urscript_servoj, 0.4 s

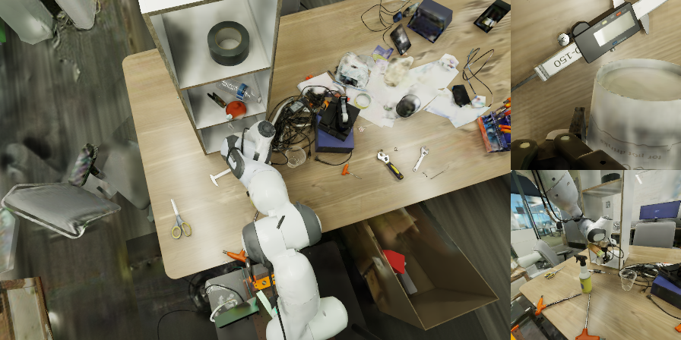R joints 6 43 -6 -97 36 145 -11, 710 46 96, 16 26 -95, 24 92 29, 70. Camera 239 118 1427, 26 -8 -96, -25 -97 2
servoj([0.1022, 0.7450, -0.0983, -1.6891, 0.6305, 2.5307, -0.1928])
rq_move(31)

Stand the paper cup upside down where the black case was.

servoj([0.0260, 0.7915, -0.0587, -1.5580, 0.7440, 2.2368, 0.0576])
rq_move(33)
